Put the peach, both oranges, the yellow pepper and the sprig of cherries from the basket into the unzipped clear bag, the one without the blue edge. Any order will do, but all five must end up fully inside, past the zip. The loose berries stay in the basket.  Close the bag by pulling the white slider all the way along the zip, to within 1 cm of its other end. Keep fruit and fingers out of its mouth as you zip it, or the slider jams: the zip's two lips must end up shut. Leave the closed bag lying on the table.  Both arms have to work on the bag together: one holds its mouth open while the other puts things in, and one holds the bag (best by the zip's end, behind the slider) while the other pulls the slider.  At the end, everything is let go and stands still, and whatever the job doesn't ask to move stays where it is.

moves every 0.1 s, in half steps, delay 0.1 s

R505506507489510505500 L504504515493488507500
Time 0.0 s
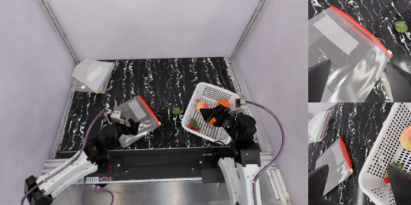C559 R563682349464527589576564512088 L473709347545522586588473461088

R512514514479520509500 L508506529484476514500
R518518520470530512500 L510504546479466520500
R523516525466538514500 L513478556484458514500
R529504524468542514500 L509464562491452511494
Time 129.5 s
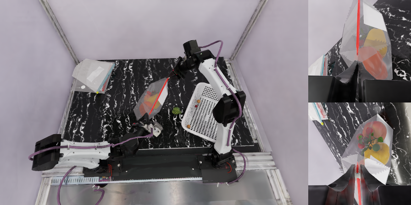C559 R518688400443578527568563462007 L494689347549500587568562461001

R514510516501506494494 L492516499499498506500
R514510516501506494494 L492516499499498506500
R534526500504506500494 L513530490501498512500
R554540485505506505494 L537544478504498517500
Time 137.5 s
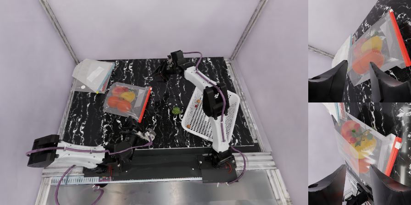C559 R495702414421556525553583482035 L475695344530503595556581481035

R513468479492498501500
R512474481494498501500
R510470487
R507468489
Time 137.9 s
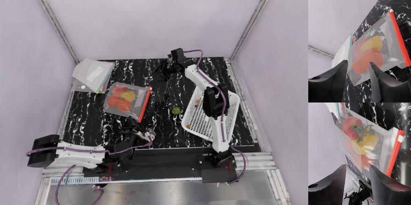C559 R496703412422558523554582479035 L475695344530503595556581481035

R507466491
R503468494
R500474498
R498486500
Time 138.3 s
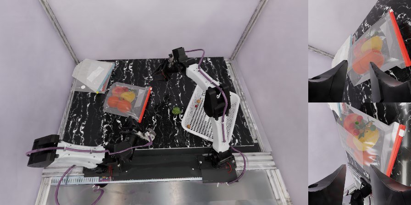C559 R497698411420556523553583480035 L475695344530503595556581481035

hold
R500508502
R500510502
R500510502
R500508502
R500508502
R500510502
R500508502
R500508502
R500508502
R500508502
R500508502
R500508502
R500508502
R500508502
R500508502
R500506502
R500506502
R500506502
R500506500
R500504500
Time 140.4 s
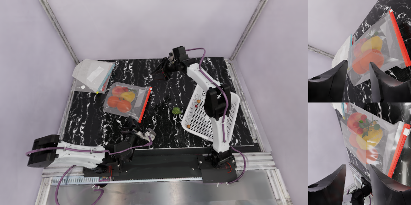C559 R497698411420556522553583481035 L475695344530503595556581481035

R500502500
hold
hold
hold
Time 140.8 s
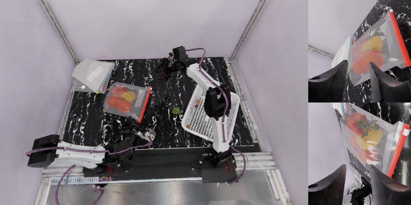C559 R497698411420556522553583481035 L475695344530503595556581481035

done
